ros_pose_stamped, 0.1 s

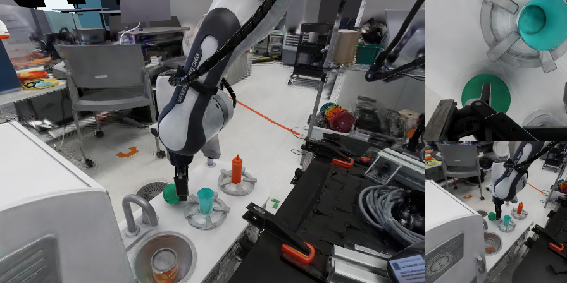R 635 28 89, 0 -1 -100, -69 72 -1, 75. Camera 240 375 568, 54 -66 -52, -77 -63 0
pose: {position: {x: 0.6347, y: 0.0281, z: 0.0891}, orientation: {x: -0.373, y: 0.928, z: -0.006, w: 0.000}}
gripper: {position: 0.0748}

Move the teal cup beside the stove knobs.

pose: {position: {x: 0.5845, y: -0.0019, z: 0.1112}, orientation: {x: -0.208, y: 0.978, z: -0.001, w: 0.002}}
gripper: {position: 0.0743}
